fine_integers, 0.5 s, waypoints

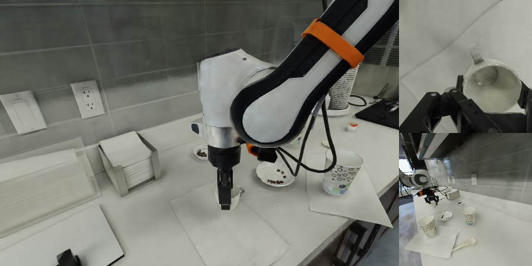R 485 242 63, -2 -2 -100, -67 74 0, 63. Camera 221 532 456, 68 -56 -47, -66 -75 -5
48461,24198,6288,11216,-29032,102,6304

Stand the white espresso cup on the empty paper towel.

49257,26158,4717,11376,-29298,14,2323
